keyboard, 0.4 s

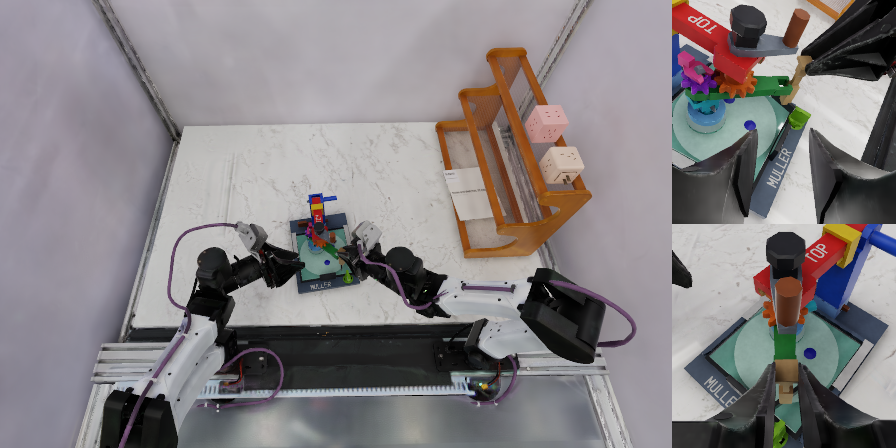R 11 814 392, -75 20 63, 64 -2 77, 15. L -106 802 367, 85 9 51, 51 -32 -80, 36. Camera 953, -1 87 50, 100 1 0

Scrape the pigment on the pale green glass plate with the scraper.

R> f2 x15
